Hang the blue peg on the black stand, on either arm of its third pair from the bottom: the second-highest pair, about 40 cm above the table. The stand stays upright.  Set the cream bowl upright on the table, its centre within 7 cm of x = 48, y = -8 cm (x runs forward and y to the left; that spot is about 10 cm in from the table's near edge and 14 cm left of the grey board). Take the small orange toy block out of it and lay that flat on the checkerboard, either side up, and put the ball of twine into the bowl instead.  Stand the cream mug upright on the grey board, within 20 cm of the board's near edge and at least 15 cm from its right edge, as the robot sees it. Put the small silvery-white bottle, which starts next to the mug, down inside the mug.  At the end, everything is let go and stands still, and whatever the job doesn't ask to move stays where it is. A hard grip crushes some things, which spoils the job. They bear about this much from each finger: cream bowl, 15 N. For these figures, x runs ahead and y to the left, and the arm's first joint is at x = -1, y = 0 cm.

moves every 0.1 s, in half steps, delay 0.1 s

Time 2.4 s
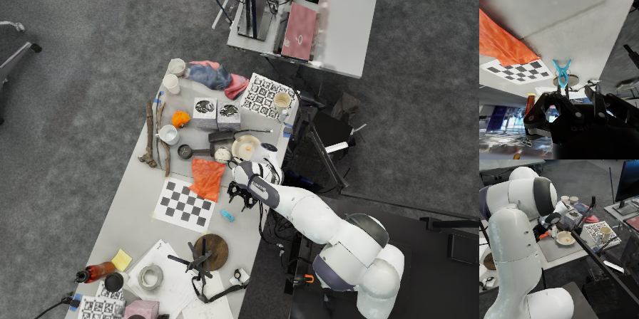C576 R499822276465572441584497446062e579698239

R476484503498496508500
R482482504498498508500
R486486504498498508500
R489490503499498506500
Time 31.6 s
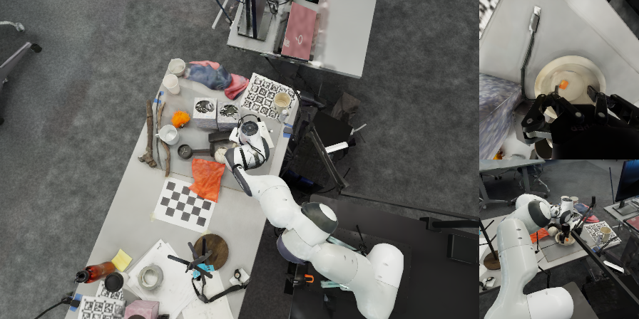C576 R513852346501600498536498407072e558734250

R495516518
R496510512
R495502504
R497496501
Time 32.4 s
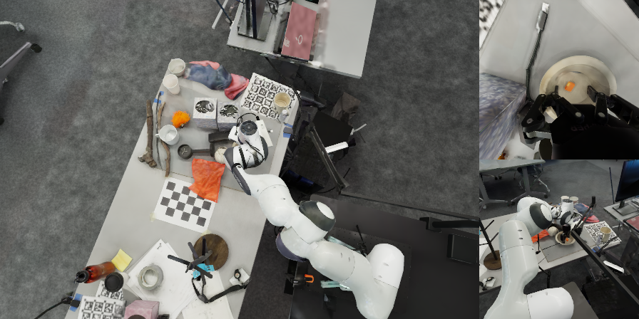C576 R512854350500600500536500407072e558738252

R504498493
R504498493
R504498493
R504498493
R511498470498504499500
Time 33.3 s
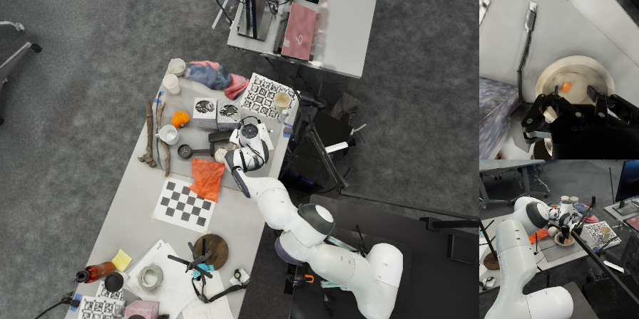C576 R514856345501600499534499406072e557735248

R524490373502524501500
R518488372502526501500e513410428
R513488371502526501500e520414436
R508488373499526502500
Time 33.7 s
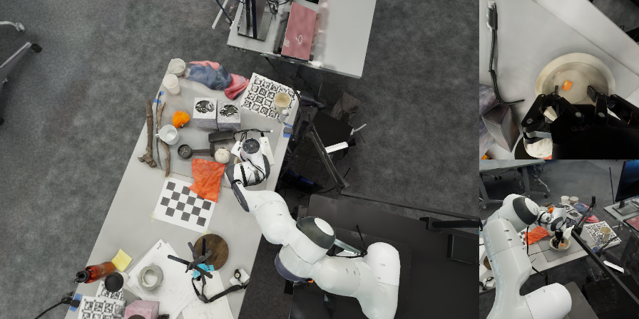C576 R516856329501600500526500403072e555727237

R506486372499524502500
R502486372499524502500
R498488375502524501500
R495488376501524503500
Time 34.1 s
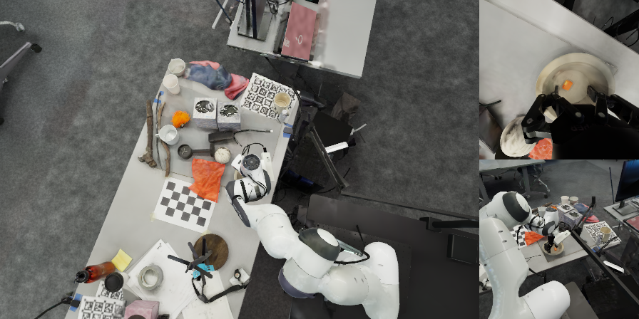C576 R516855310501600499515499401072e557718227

R493488379501524503500e533438454
R493488381501526503500e535440460
R494486382501526503500
R495486380501524503500
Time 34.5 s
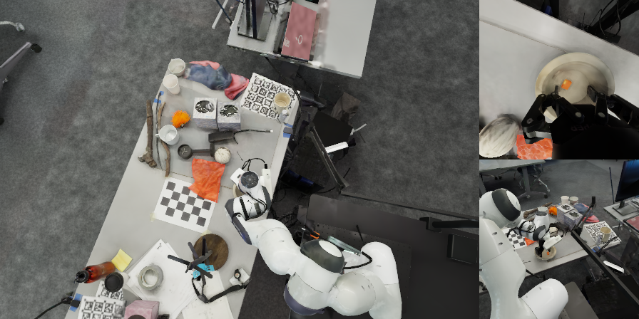C576 R514855295501600499506499400072e558713219

R496488378502522501500
R494488382502520501500
R492490385502518501500e536456465
R491490392503514504500e535458473
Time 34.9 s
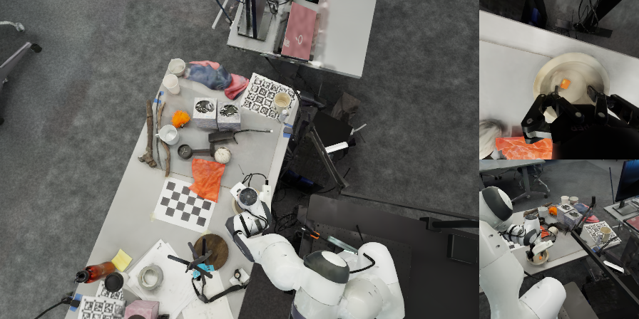C576 R514856276502600499496499400072e562708211

R491488396503510504500
R494486413501506503500
R493484427
R495484454
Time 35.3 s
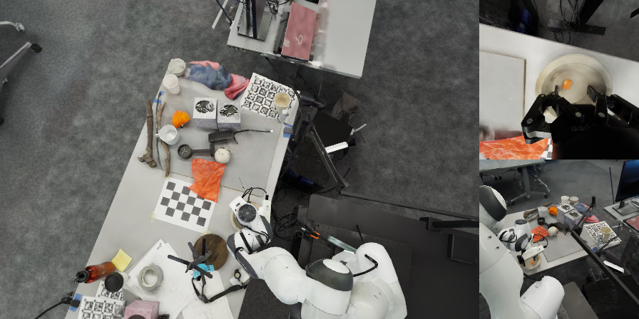C576 R513856264501600499494499400072e564706206

R494486477
R496486491
R495486497
R495488497
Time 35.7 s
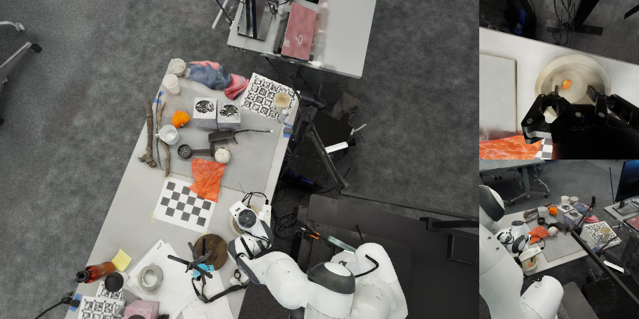C576 R513856260501600498494498400072e565704205

R493488496
R495488497
R496492495
R498494499
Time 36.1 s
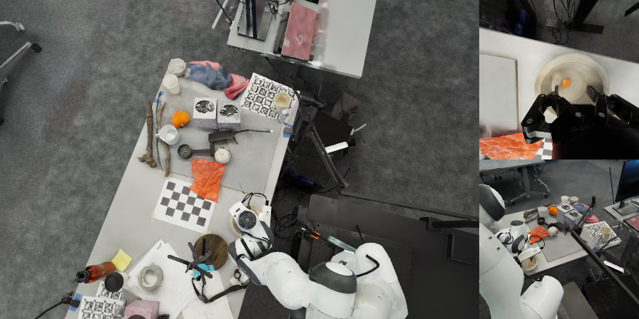C576 R512854259500600500492500400072e566703205

hold
R503502504
R501504503
R502504501
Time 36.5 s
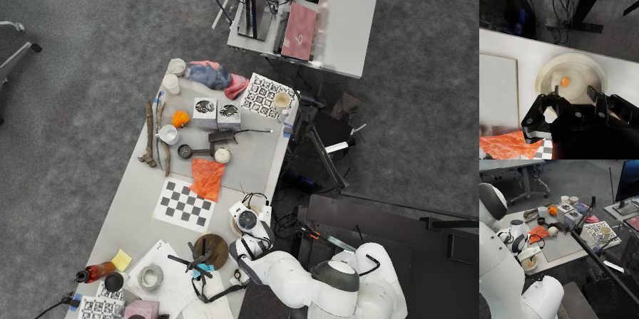C576 R512854259500600499492499400072e567702206

hold
hold
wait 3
R503504506503512499471
R510506512503524499471
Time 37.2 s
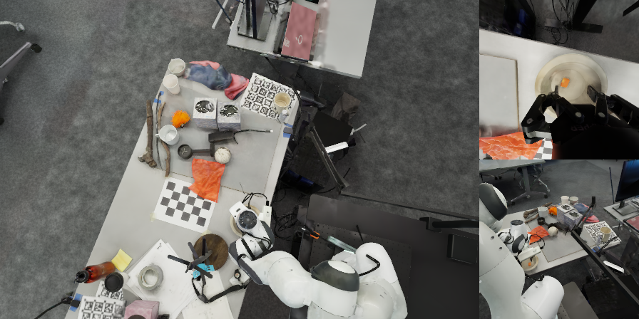C576 R512854259500600499491499400069e567702206

R517508520503544499474
R525510526503558499484
R522508527502556501494
R516510522502546501500e492510498
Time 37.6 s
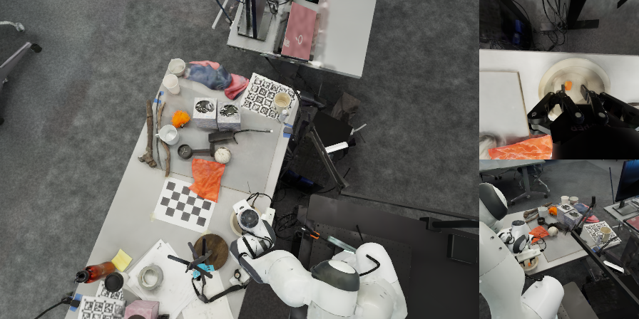C576 R516854262500600500469500405043e567702206

R507508513502530501500
R501508507502518501500
R497506505500512500500
R497506505500508500500
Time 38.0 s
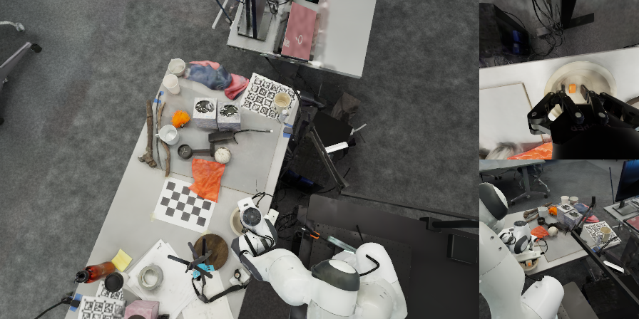C576 R517855263501600500460500408043e567702206

R497506505
R497506505
R495506504
R495504504
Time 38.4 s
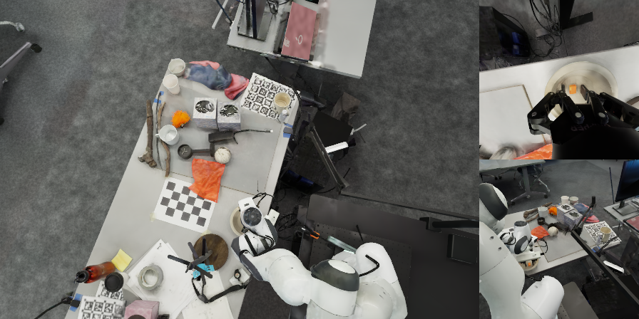C576 R517855263501600500457500410043e566703206

R494502503
R493500501
R496500498
R497500496
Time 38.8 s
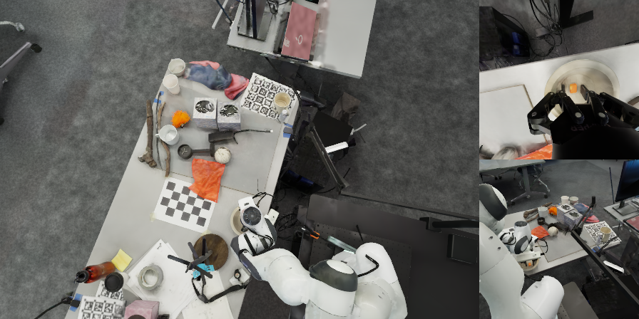C576 R516856264500600501457501410043e566703206

R500500496
R502498496
hold
hold
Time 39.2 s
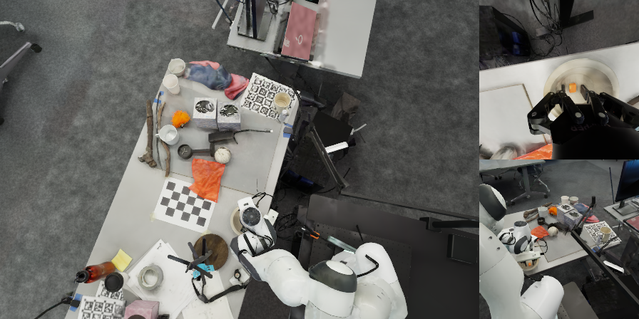C576 R516856264501600501457501410043e566704206

hold
hold
hold
R501498498499498502460
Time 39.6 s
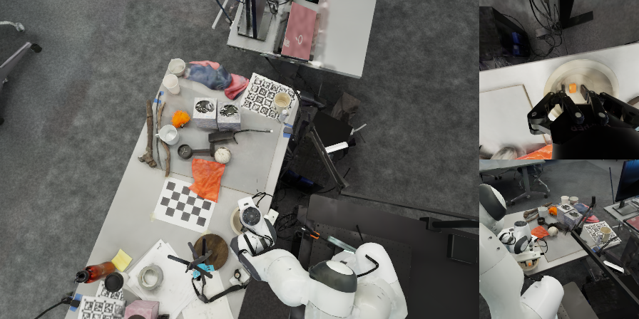C576 R517856263501600500457501410043e566704206

R501498498499498502460
R499498497499498502460
R499500493499500502470
R498502490499500502481
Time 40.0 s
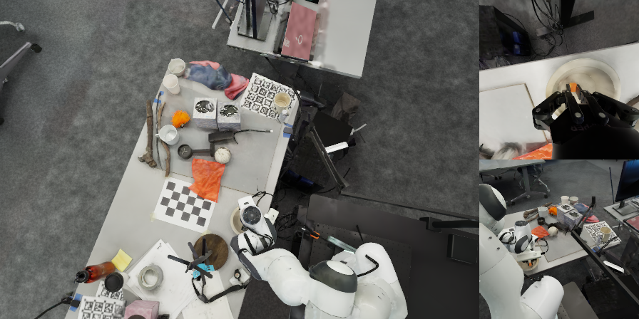C576 R517855265500600501457501410016e566704206

R498502490499500502484
R500502491500500500484
R500502491500500500484
R503502495
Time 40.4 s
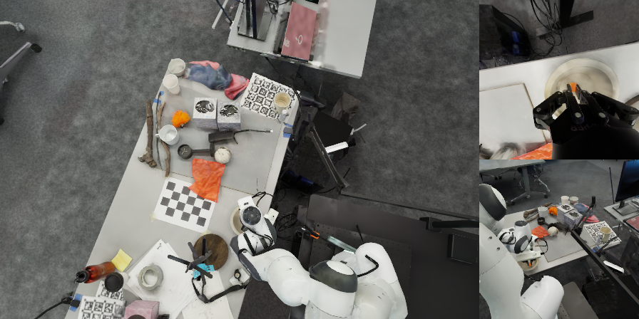C576 R516855264500600500457500410016e566703206

R504502497
R504502500
R504502500
R504502500
R504502500
R504502500
R504502500
R504502500
R504502500
R504476500
R504450500
R488418505499494502490
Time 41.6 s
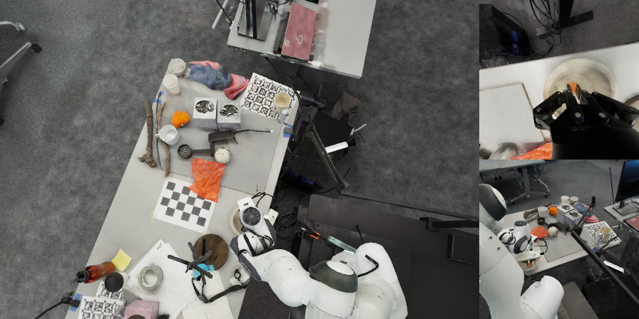C576 R516855263500600500458500409016e567703205

R474390511500490504490
R443396518497468514490
R420414523497450523490e545458555
R397440532497434528490e520480574
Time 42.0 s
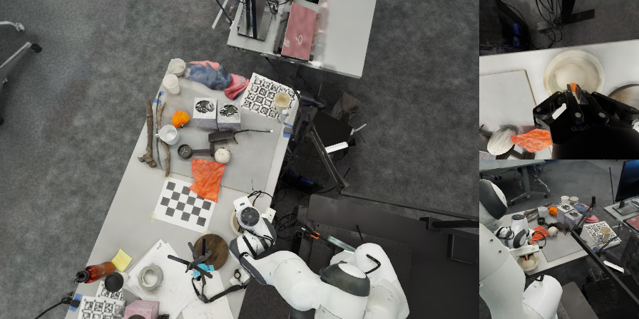C576 R508843263494600500470498405016e572698207

R380458548498424530490
R368470557500422534490
R360476560501420537490
R357486558501420537490
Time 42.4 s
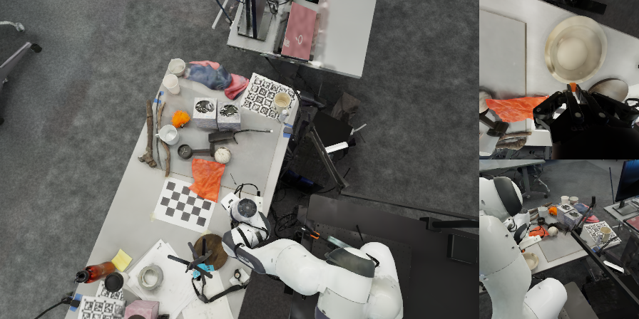C576 R491837266478597492508494401016e573697217

R354496554500420534490
R362520552500430530490
R369540551500442525490e438592583
R385574548502462514490e430608574
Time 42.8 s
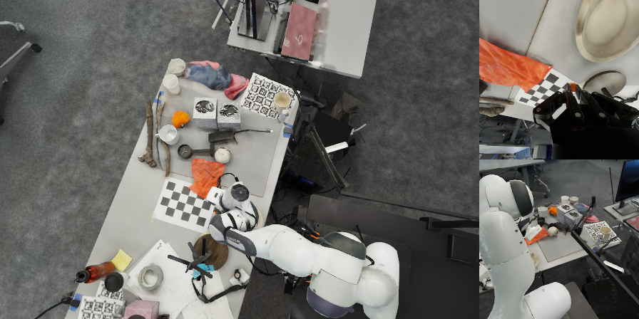C576 R473835270466592482543498410016e568703227

R397598545501478507490
R422604540502488501490
R438598535503492499490
R458582532503492499490
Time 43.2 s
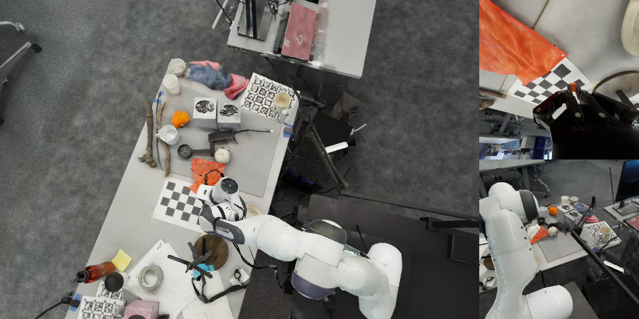C576 R462847272465591479550499413016e561715233

R472564533503494499490
R481540533
R488524532
R491512529
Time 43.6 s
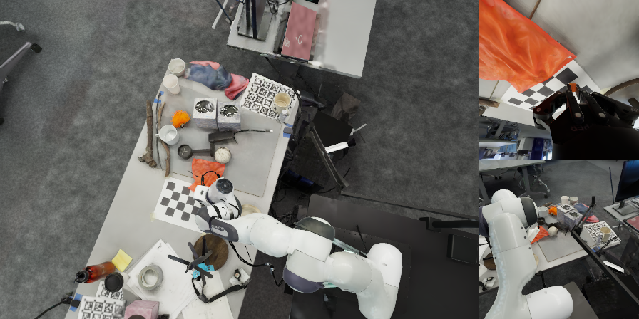C576 R459853273465591478551499414016e557721235

R493508526
R496508525
R497510523
R500512521
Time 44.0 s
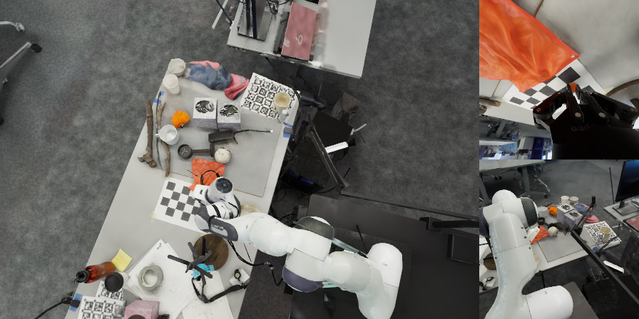C576 R458853274465591478551499414015e557722236

R501510516
R503508508
R503502504
R504502502
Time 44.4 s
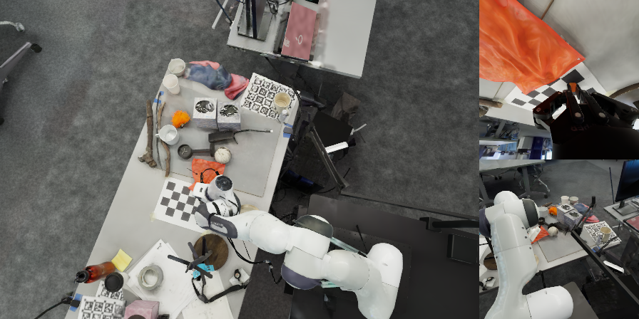C576 R457854276465591478552500414015e556724237

R504502502
R504502500
hold
hold
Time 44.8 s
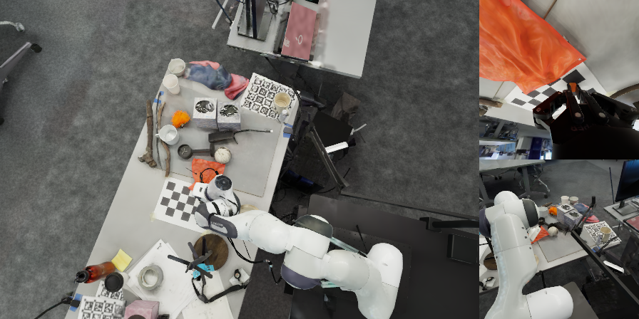C576 R458854276465591478552500415015e556724237

hold
hold
hold
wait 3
R501500498500502500540
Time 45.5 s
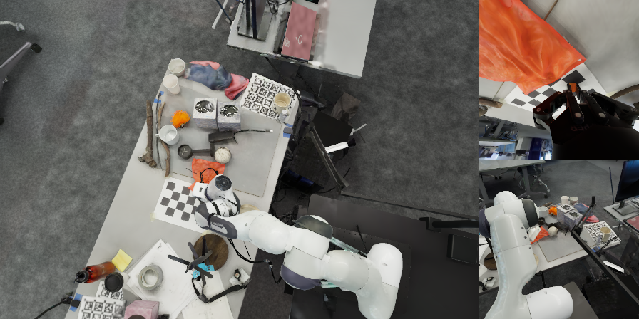C576 R458855276465591479553500415015e556724236

R501500498500502500540
R501500498500502500540
R501496498500502500540
R500470500502500496540
